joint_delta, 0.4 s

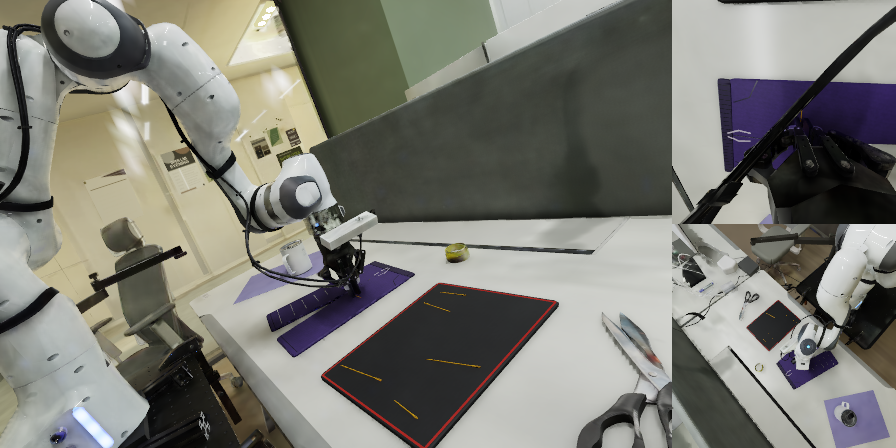R joints -18 36 18 -127 -27 159 -65, 535 27 22, 1 0 -100, -100 5 -1, 12. Camera 167 -677 353, 48 86 -20, 77 -52 -37

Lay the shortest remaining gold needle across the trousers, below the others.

R373435533452529477384518
